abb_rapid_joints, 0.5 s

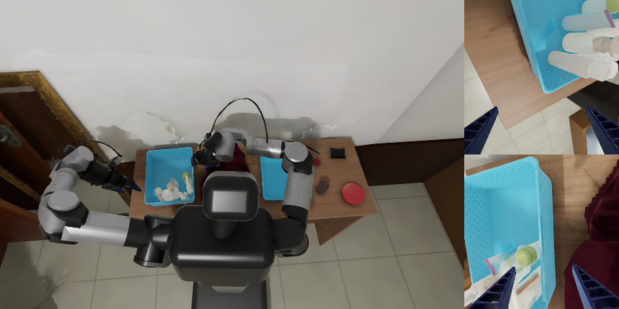R joints -100 -37 73 -96 -91 58 -11, 375 128 147, 18 48 -86, 11 -88 -47, 66. L joints -30 120 -51 -92 150 74 121, 242 420 155, 1 -47 -88, -11 -88 47, 103. Camera -195 -33 1263, 49 1 -87, 1 -100 0
T_ROB_R: MoveAbsJ [-100.5,-37.1,73.0,-95.5,-90.9,57.8,-11.2], vmax, fine, tool0;
T_ROB_R: g_MoveTo 66.0;
T_ROB_L: MoveAbsJ [-29.9,120.0,-50.8,-91.7,149.5,73.8,120.9], vmax, fine, tool0;
T_ROB_L: g_MoveTo 103.4;

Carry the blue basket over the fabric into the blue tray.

T_ROB_R: g_MoveTo 67.2;
T_ROB_L: MoveAbsJ [-44.1,121.5,-65.5,-94.2,149.1,71.5,120.2], vmax, fine, tool0;
